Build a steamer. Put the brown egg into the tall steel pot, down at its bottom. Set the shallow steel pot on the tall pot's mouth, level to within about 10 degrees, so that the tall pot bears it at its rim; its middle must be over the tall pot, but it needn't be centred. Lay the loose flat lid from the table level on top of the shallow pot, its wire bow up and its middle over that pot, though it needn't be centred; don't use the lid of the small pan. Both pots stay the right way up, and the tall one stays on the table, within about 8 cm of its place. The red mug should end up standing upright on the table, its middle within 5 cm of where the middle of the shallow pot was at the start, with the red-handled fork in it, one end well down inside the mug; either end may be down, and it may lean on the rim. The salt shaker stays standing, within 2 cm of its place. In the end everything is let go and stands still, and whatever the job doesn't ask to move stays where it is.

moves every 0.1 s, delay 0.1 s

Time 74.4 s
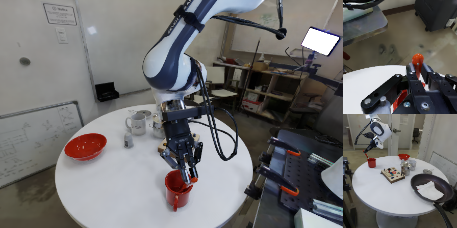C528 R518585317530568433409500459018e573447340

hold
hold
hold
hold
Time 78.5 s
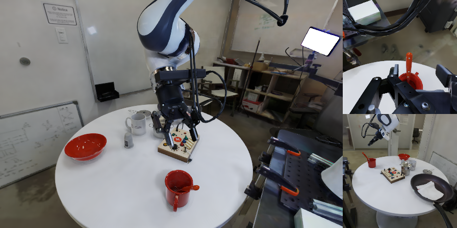C528 R513565330531568434409500458070e578442341

hold
hold
hold
hold
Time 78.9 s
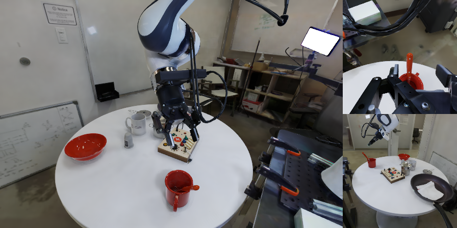C528 R513565329531568434409500458070e578442341

hold
hold
hold
hold
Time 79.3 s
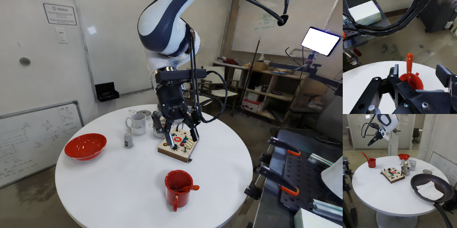C528 R513565329531568434409500458070e579442341

hold
hold
hold
hold
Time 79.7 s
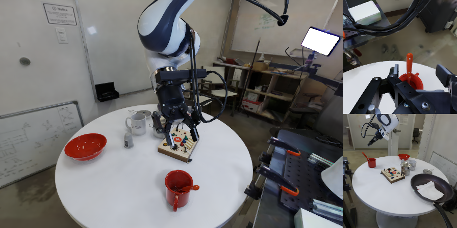C528 R513565329531568434409500458070e579442341

done
